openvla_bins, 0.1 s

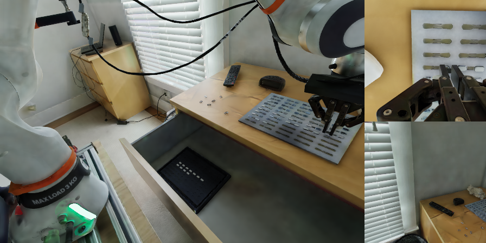R 397 20 480, 18 78 61, -65 -37 66, 12. Camera 407, -16 -78 -60

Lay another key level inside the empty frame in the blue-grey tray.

129 130 129 128 128 128 34
